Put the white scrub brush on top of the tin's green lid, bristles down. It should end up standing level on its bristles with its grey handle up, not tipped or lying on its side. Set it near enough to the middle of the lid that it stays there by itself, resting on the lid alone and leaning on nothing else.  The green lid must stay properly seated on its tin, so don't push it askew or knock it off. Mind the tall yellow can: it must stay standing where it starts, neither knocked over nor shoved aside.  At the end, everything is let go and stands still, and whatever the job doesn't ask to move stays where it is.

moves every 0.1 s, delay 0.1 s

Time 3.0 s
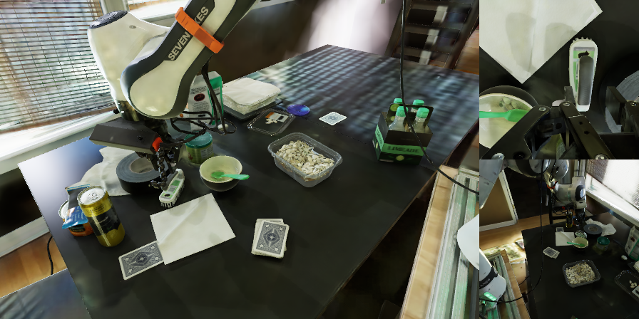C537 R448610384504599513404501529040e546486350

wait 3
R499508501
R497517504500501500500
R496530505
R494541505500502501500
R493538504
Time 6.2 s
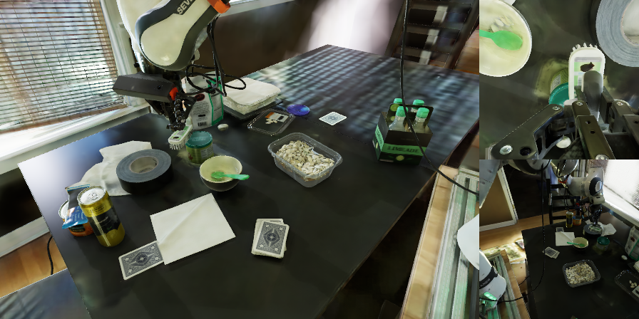C537 R455597414504599516405498532020e551483357

R511508536496498499490
R506507528496498500490
R504507524496498500490
R502504516496498500490
R500502511496498500490
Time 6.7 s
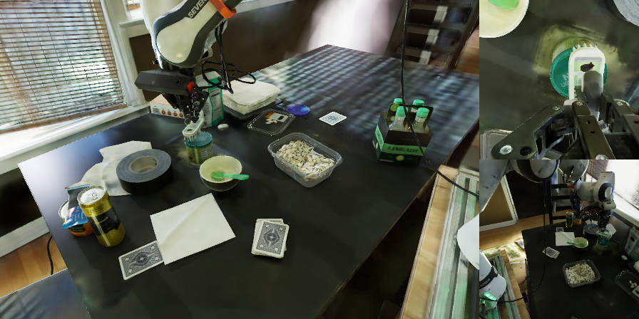C537 R460600428505599516405499532020e552487362

R499499505496498500490
R498497501496498500490
R499496499496498500490
R500496498496498500490
R500496497496498500490
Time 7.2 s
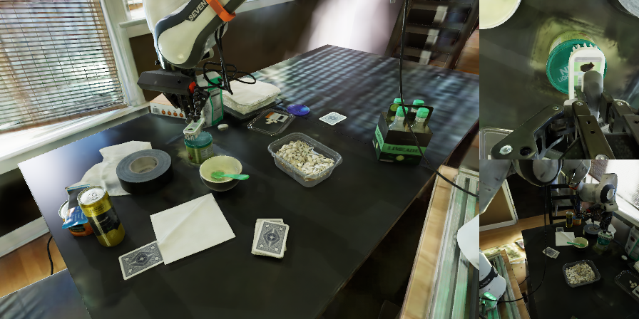C537 R460602430504599516405499532020e552489363

R500496497496498500490
R501496498497498499490
R501497499
hold
hold
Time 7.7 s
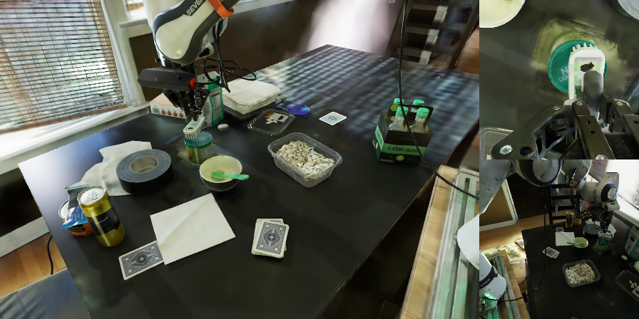C537 R460600430504599514405500530020e552489364

hold
hold
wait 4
R501507499
R502514499
R502518499
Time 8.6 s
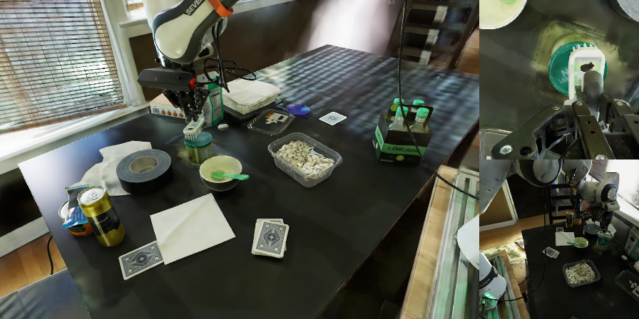C537 R460601430505599513405501530020e552490364

R501519499
R499513501
R498507502
R498502503
R498501503
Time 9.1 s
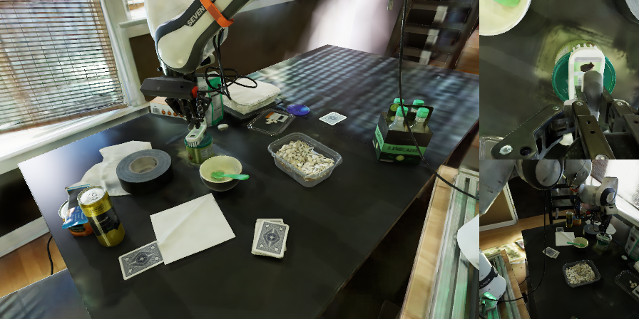C537 R461606429506599511405502530020e551492365

R498501503
R499501502
R501502502
R502504501
R502504500501501500534
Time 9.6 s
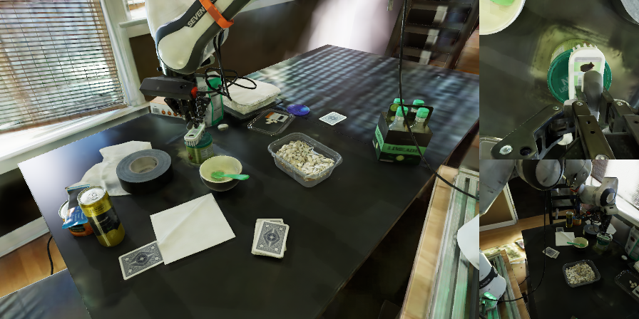C537 R460606429504599512405500530020e551492365

R503504499501501500534
R503504499501501499533
R503502498501501499524
R502495498501501499540
R502489498501501499540
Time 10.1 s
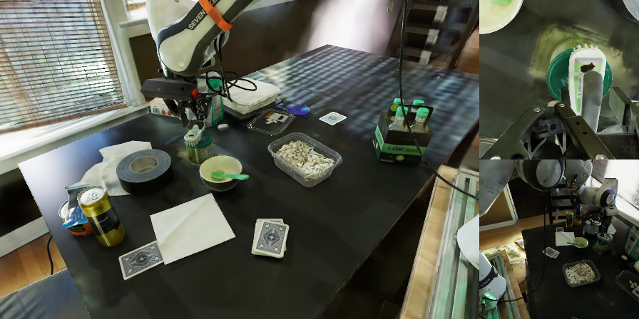C537 R460607430504599512405500530052e551492365

R502474497501501499532
R502458496501500499523
R502444494500500499514
R505435491500500498505
R506444489
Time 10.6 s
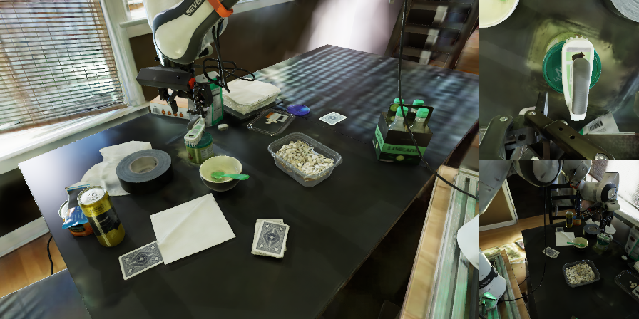C537 R458598431503599514405498530088e552489363

R506457488498500498500
R507476488497500498500
R507489489497500498500
R507496489497500498500
R507498489497500498500
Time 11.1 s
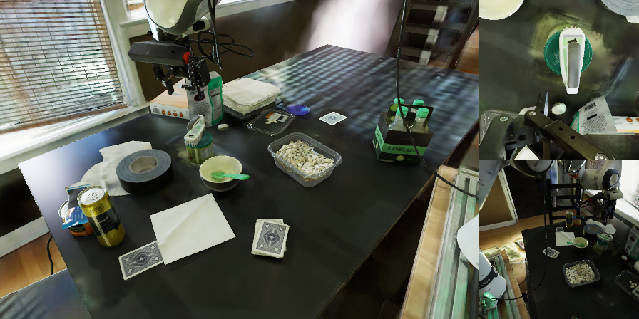C537 R458585431503599516405498531088e554483361

R506497490497500498500
R506497490497500498500
R505496491497500499500
R504496494
R503496496
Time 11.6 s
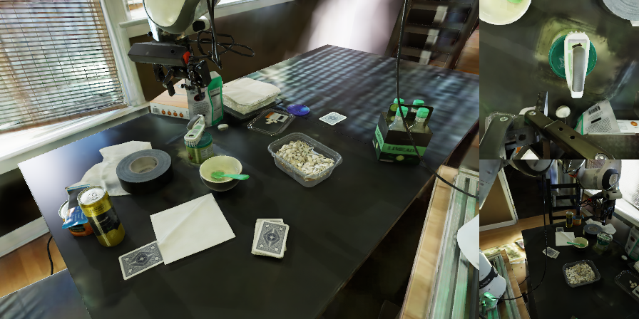C537 R459585429504599514405500531088e554483361

R502498498
hold
hold
hold
hold
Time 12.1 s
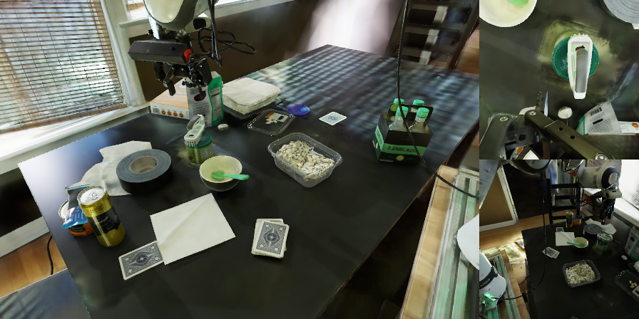C537 R460585428505599513405501531088e555481360

hold
hold
hold
hold
hold
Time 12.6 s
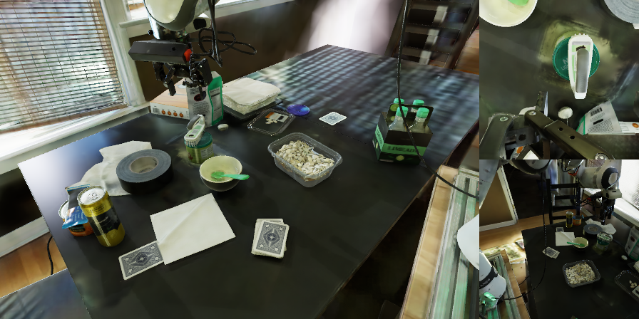C537 R460585428505599513405501531088e555481360

hold
hold
hold
hold
hold
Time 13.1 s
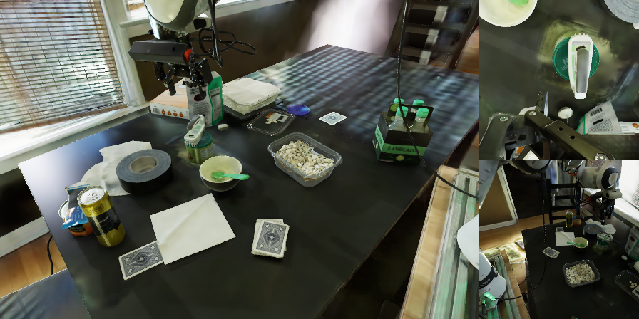C537 R460585428505599513405501531088e555481360

done
